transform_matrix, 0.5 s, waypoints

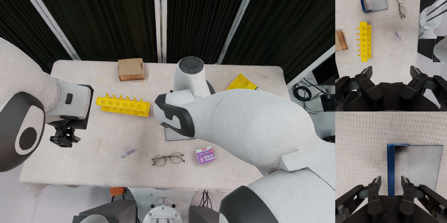R 514 -37 49, 0 0 -100, -99 -17 0, 45. L 338 258 311, 4 -1 -100, -100 -3 -4, 85. Camera 197 12 834, 35 1 -94, 8 -100 2
right matrix: 0.167 -0.986 0.001 0.514 -0.986 -0.167 0.001 -0.037 -0.001 -0.001 -1.000 0.049; gripper: 0.045
left matrix: 0.025 -0.999 0.035 0.338 -1.000 -0.025 -0.006 0.258 0.007 -0.035 -0.999 0.311; gripper: 0.085

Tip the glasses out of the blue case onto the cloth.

right matrix: 0.166 -0.986 -0.001 0.486 -0.986 -0.166 0.000 -0.033 0.000 0.001 -1.000 0.136; gripper: 0.085
